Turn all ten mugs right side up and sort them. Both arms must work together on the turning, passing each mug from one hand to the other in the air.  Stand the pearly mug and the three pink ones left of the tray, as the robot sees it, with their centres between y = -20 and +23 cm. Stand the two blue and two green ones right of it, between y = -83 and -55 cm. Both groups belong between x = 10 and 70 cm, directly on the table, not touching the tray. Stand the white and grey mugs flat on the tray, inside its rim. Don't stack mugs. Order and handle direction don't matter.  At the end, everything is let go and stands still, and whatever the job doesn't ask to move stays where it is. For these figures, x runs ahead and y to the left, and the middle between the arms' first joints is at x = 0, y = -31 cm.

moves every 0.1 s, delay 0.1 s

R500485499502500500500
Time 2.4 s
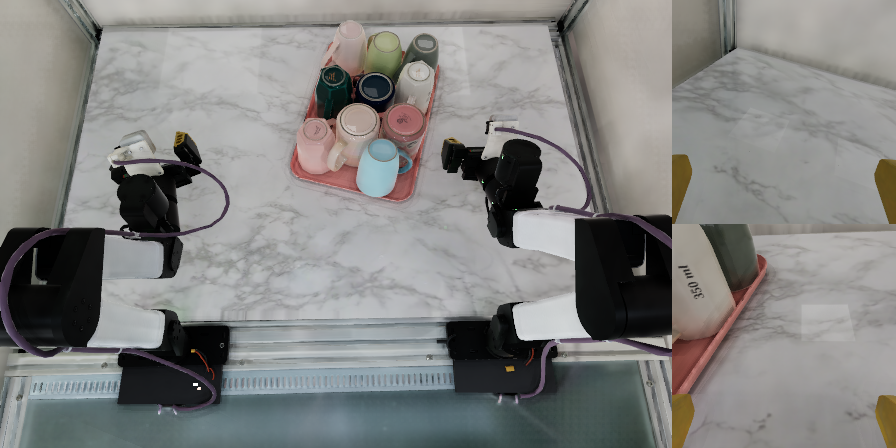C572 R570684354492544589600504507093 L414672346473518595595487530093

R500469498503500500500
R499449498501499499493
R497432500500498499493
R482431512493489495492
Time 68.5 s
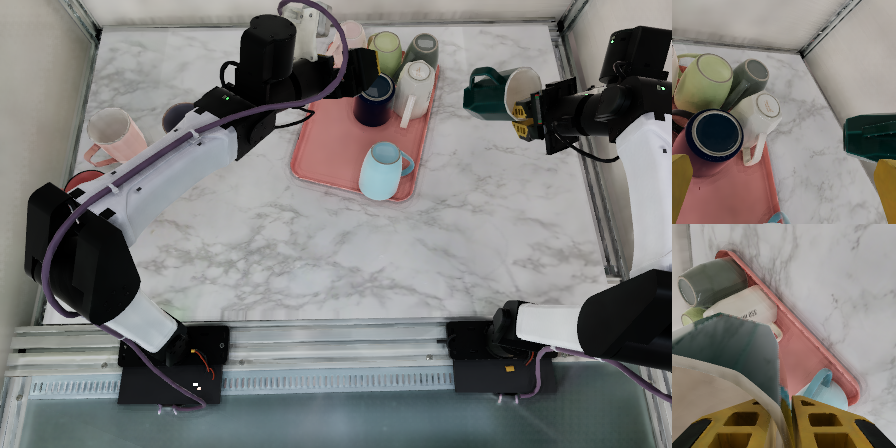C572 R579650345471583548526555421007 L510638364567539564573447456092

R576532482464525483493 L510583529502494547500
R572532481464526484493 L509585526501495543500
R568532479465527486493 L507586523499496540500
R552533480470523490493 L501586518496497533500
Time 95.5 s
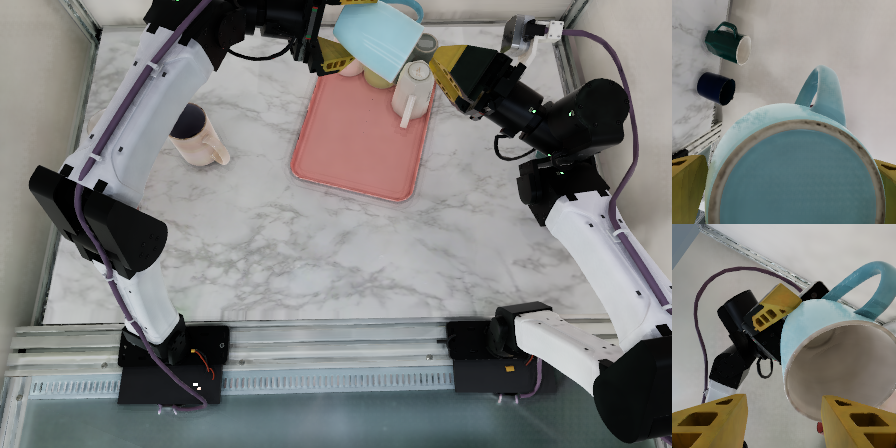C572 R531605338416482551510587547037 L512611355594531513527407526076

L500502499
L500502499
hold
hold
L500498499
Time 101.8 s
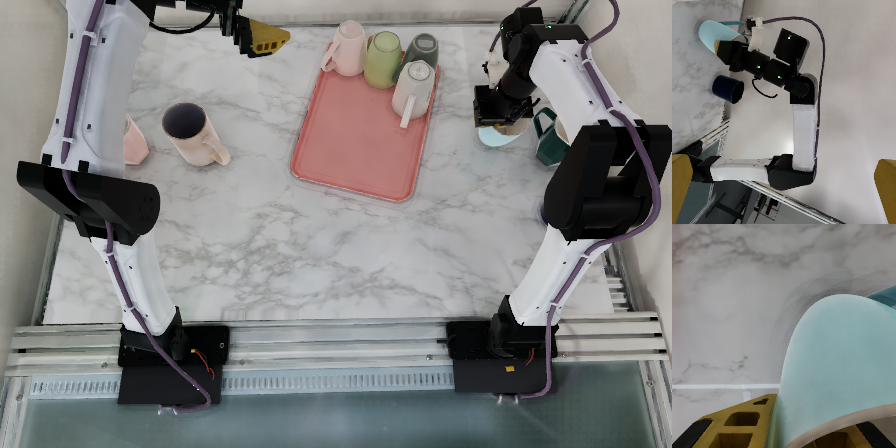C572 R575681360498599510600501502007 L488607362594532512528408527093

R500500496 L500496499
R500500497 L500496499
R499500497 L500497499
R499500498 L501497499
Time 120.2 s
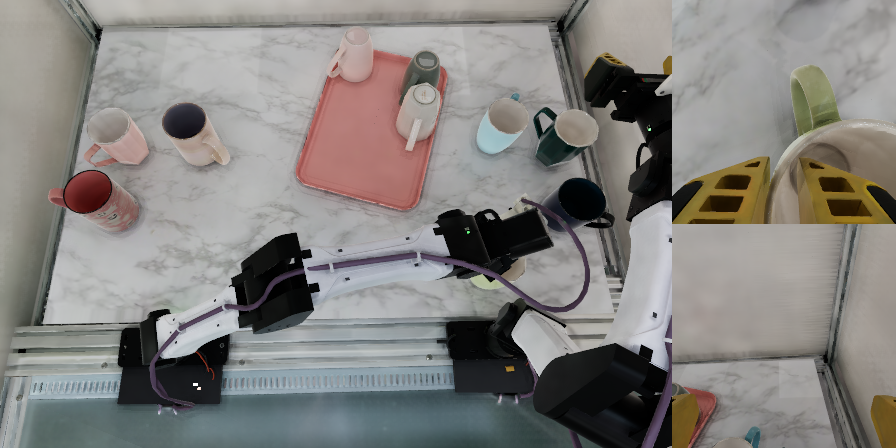C572 R607619349503520598600501496088 L574681297548582530558497418013

R506519496493503502500 L488508514503496503490
R503511498495502502500 L488508514502496503490
R500504499 L488508513502496504490
L488508512502496504490
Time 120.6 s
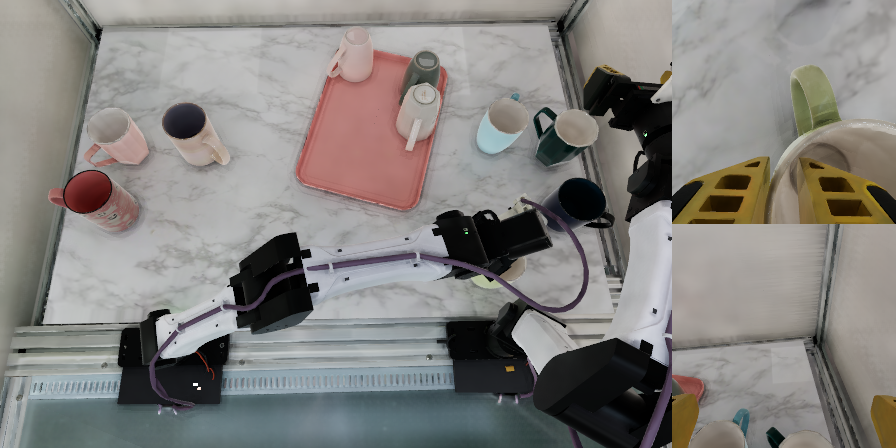C572 R609624348508527596600502491088 L574681297548582531558497418013

R498497501 L488508511501496504490
R497495501 L489508509501497504490
R497495501 L490508506500498505490
R498495501 L492507502500499505490
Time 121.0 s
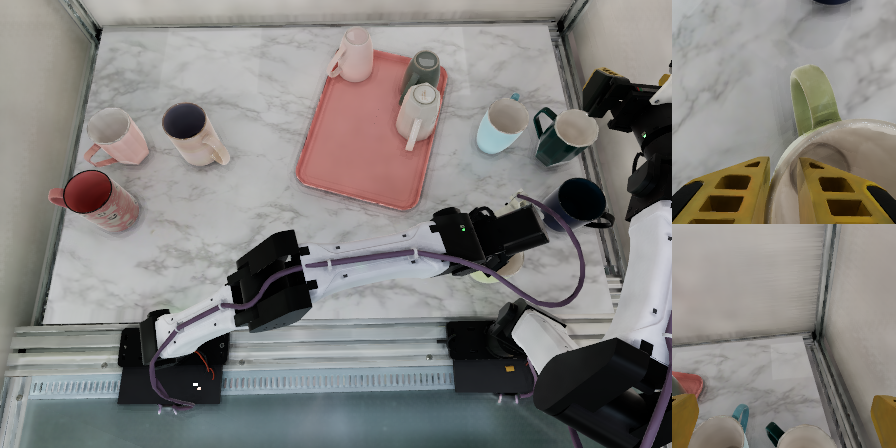C572 R609625348508528596600502491088 L573681300548581534560498420013

R499495501 L494507499499500504490
R499495500 L496507496499501504490
R499495500 L497506495499501503490
R500495500 L497506495499501503490
R500495500 L497506496499501503490
R500495500 L497506496499501503490
R500495500 L497506496499501503490
R500495500 L498506496
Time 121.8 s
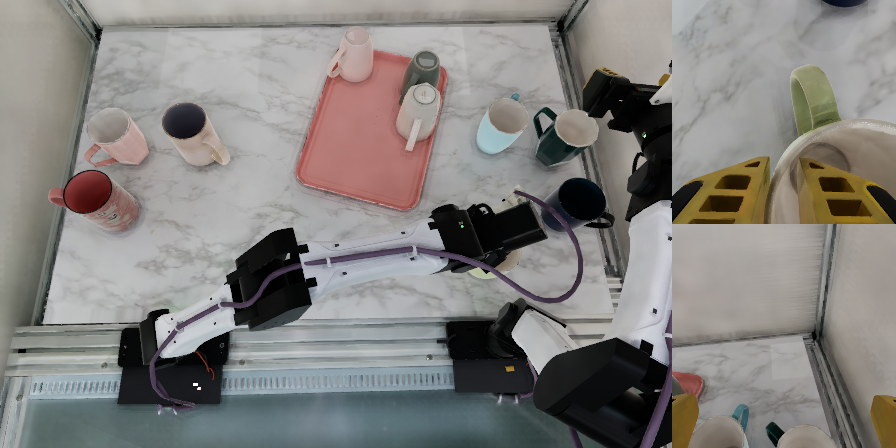C572 R609625348508528596600502491088 L572681302547581536561499421012

R500496500 L498506496
R499496501 L499506496
R500497500 L501506496
R500497500 L501505496
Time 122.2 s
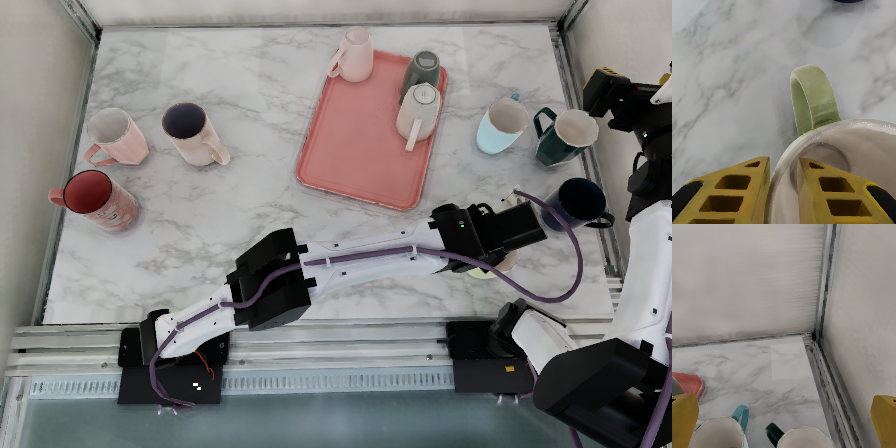C572 R609625348508528596600502491088 L571681302545582536561500421012

R500498500 L501505496
L501505497
L501505497
L500505498
L500505498
L500505498
L500505498
L500505498
L500504499
L500504499
L500504499
L500504499
L500504499
L500504499
L500504499
L500504500500500500526
L499504500500500500526
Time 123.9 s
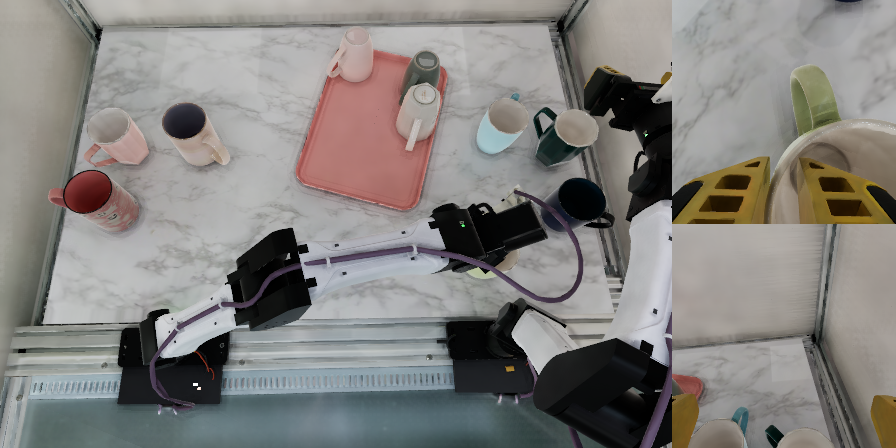C572 R609624348508527596600502491088 L571681302545582536561501421015

L500503500500500500521
L507487502500499495500
L513478504502499491500
L514477504502499491500
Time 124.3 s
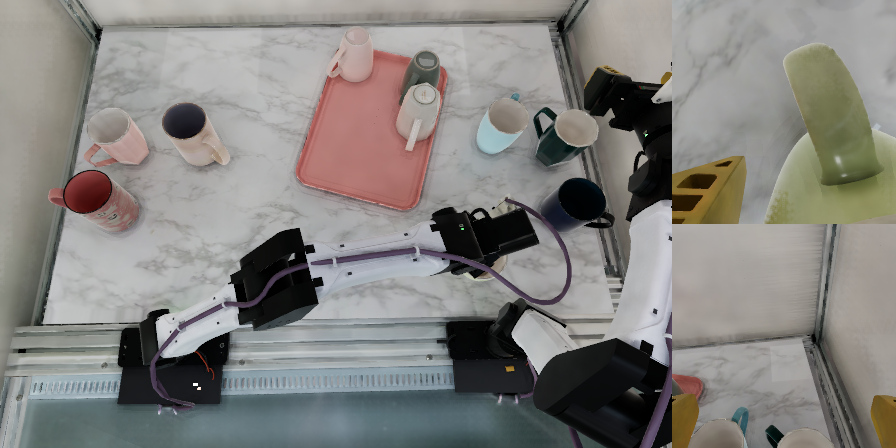C572 R609624348508527596600502491088 L567688300538587533560504420037

R500500501500502500500 L511464503502499491500
R500500502500505500500 L508452503502499490500
R487499511499508500500 L497399505505498482500
R474499518499510499500 L485349506508497475500
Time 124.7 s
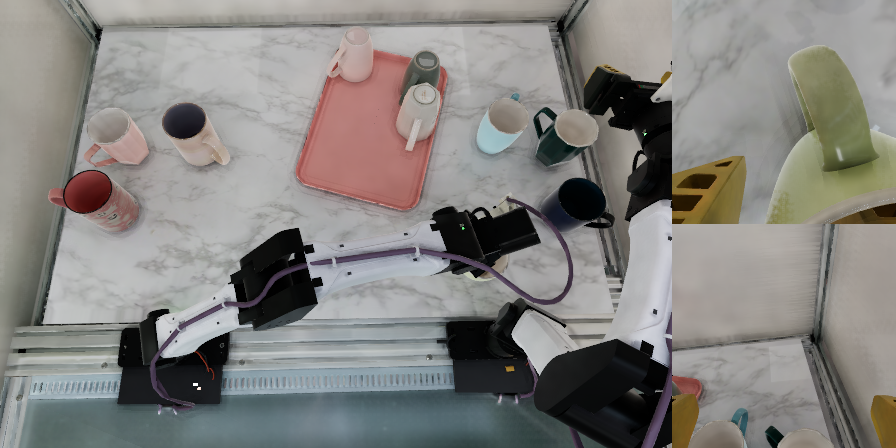C572 R609624348510528596599502489088 L567687300539586533560503420037

R455500528499510500500 L459330512512495470500
R448499533499511500500 L437330519516493467500
R444502538499512501500 L418378528516490474500
R444510541497513501500 L418421536516489480500
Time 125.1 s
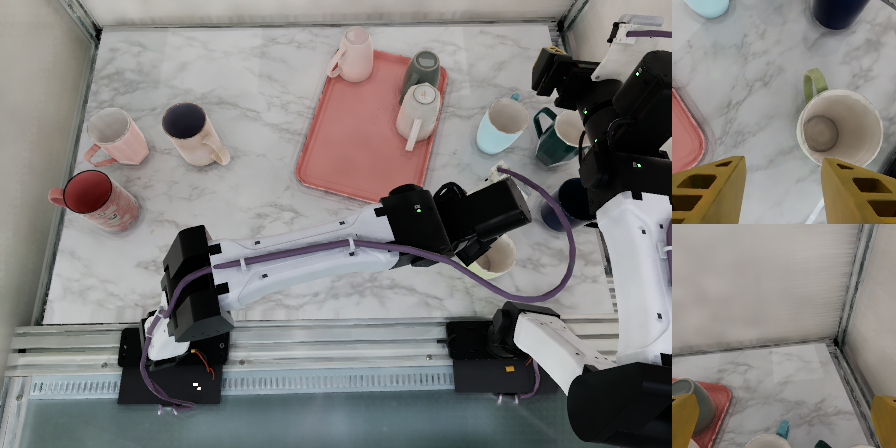C572 R588623357509528596600501490088 L553651300552576539562498421037

R445519542496514502500 L421450537516489484500
R444522541496513502500 L422457534516490486500
R443525541497513501500 L424447532518491483500
R440528541497512501500 L425435531520492480500
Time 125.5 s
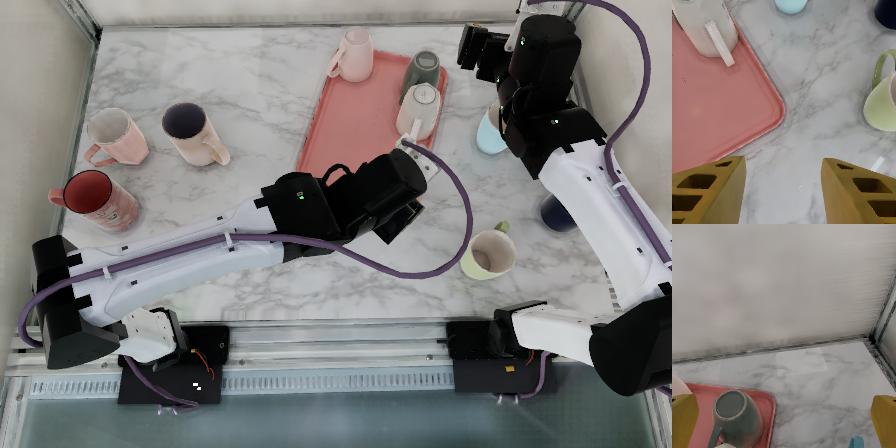C572 R563627370512532594599502487088 L524646309549572549569502428037

R438533541497511501500 L426435530521493479500
R437537541496511501500 L427441528520494480500
R436543539495510501500 L431450525519496482500
R436548538494510500500 L434455524519498484500
